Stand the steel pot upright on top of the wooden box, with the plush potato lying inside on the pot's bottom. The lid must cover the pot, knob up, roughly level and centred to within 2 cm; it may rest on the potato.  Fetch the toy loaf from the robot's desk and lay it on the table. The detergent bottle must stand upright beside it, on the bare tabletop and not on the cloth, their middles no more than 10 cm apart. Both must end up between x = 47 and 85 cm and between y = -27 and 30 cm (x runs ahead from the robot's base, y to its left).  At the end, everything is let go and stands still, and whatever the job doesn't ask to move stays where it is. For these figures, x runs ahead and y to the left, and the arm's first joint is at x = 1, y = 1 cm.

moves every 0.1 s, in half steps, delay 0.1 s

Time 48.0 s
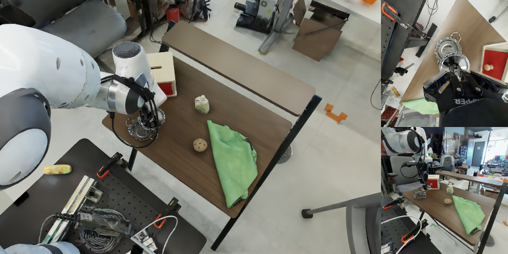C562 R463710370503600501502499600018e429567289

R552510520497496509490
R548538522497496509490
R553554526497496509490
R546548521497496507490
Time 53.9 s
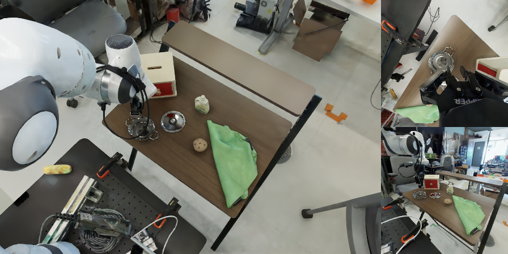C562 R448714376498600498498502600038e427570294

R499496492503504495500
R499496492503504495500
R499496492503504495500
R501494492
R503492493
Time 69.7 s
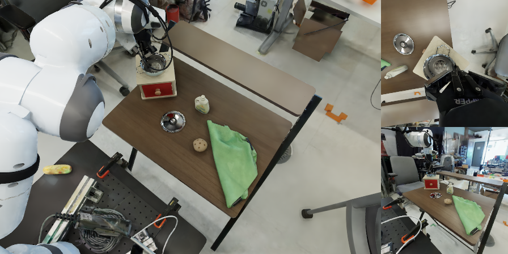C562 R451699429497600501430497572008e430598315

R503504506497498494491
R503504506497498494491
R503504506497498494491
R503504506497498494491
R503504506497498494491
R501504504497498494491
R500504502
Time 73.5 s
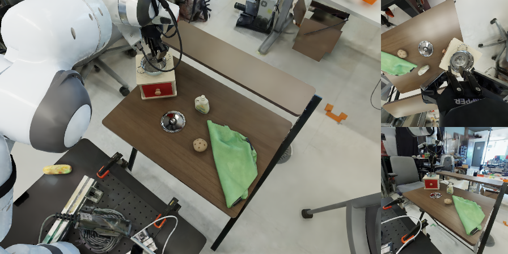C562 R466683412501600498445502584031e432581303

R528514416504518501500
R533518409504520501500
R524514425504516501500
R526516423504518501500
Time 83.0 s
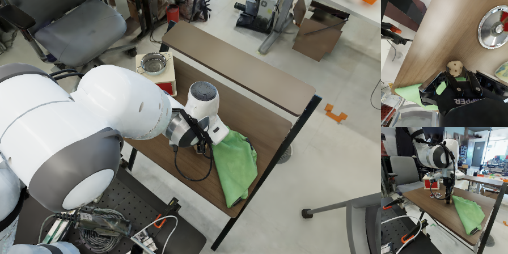C562 R504728349500600500500500600042e448580289

R498498498500500500460
hold
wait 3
R500476502
R500450502
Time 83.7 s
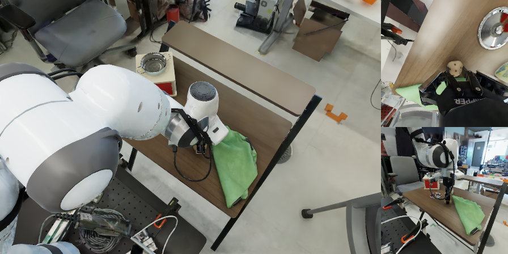C562 R504728348500600500500500600042e447579289

R486418525500488502490
R467394546498478502490
R447390572498470502490
R436396590498464502490
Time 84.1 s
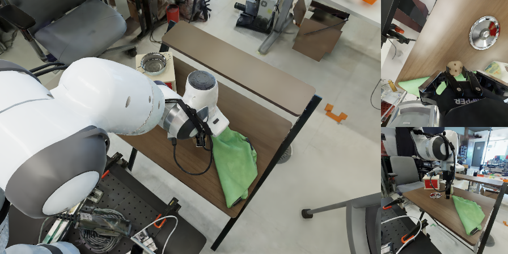C562 R501715354501600500494500600042e443574287

R440418589498466502490
R449438586498468502490
R459452580498472502490
R479472554498478502490
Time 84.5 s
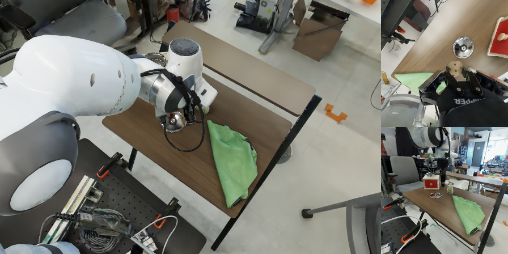C562 R491702367501600500480500598042e437569286

R479474556498480502490
R478472563498478502490
R470466576498474502490
R476474565498480502490
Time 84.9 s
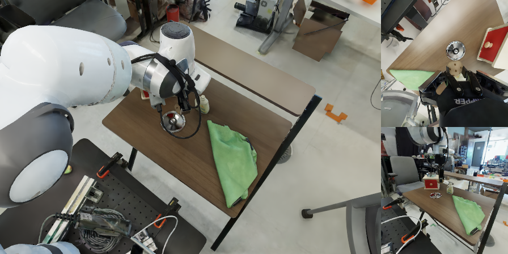C562 R486698374501600500471500596042e435569287

R473476569498478502490
R472478572498478502490
R467476583498474502490
R477486569499480504490
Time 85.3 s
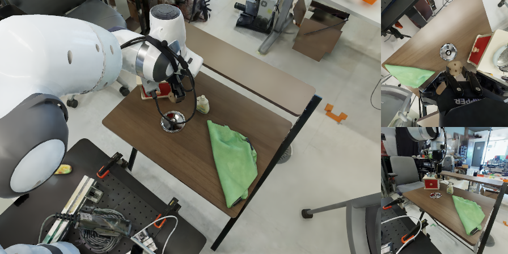C562 R481693382501600500464500593042e433569289

R476490575499480504490
R475492579499478504490
R469490590499474504490
R476496575499480504490
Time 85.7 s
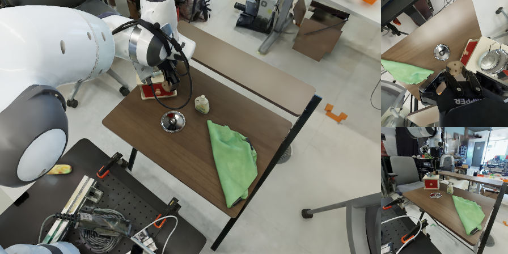C562 R475688391501600500454500589042e431570292

R473496580499480504490
R472498584498478502490
R465496593498474502490
R474502577499480504490
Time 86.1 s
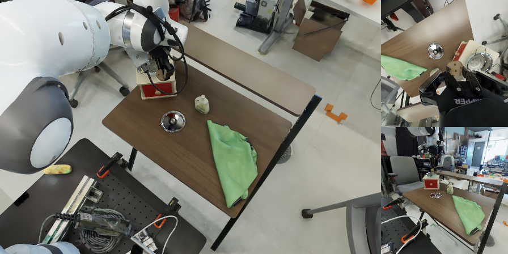C562 R470685401502600500447501585042e431573296

R471508582499478504490
R470512586499478504490
R463514595499474504490
R473516580499480504490
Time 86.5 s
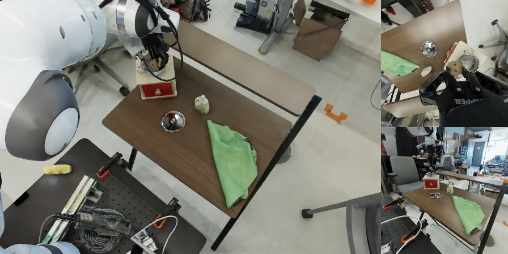C562 R464683410502600500439501579042e430578301

R477536571499480504490
R484550562499480504490
R487558555499480504490
R492552546499484504490
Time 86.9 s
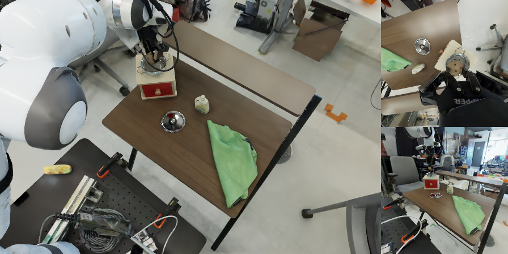C562 R460686417502600500433501574042e430583306

R496548535499488504490
R500544526499492504490
R502542522499494504490
R503536520500494502490
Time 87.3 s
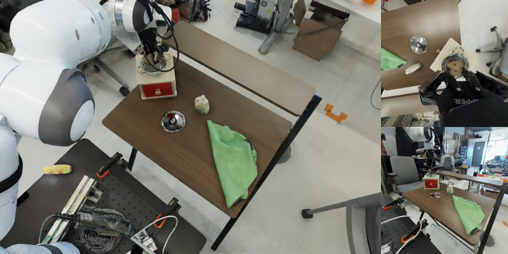C562 R459691420501600499431501573042e430587309

R503534520500494502490
R501532520500494502490
R501534520502494502490
R501536520502494502490
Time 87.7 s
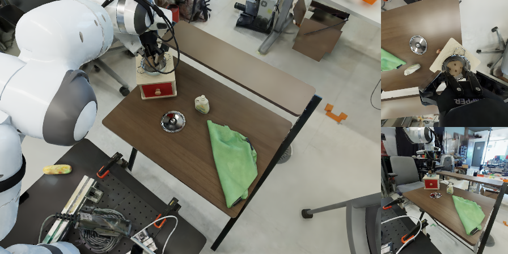C562 R459694419501600499431502572042e431589310

R501536520502494502490
R501532520
R503526520
R503522520
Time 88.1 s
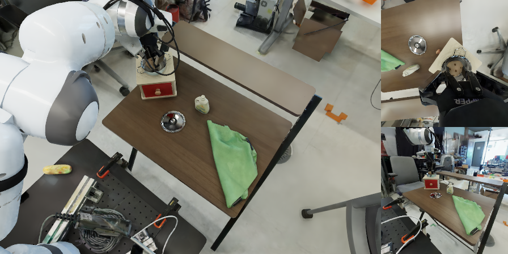C562 R459696419501600498431502572042e431590310

R504518522
R504518522
R503518520
R503518518
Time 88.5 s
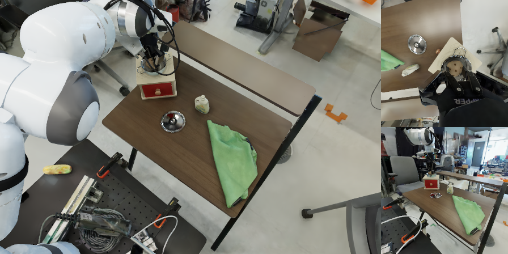C562 R459697420501600499430501571042e431591311

R502514514
R501508508
R501500504
R500496500
